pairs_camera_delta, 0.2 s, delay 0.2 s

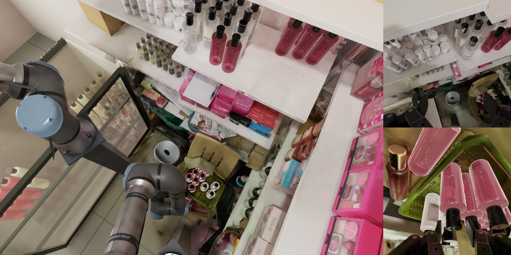R -14 406 1347, 68 15 71, -17 -92 36, 44. L -211 -374 515, 35 5 94, 65 70 -28, 88. Camera 645, 0 -37 -93

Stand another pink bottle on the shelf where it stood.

R: position x=+16 y=+4 z=+17 rotation rx=-0.1 ry=-0.1 rz=-0.1 grip=-1
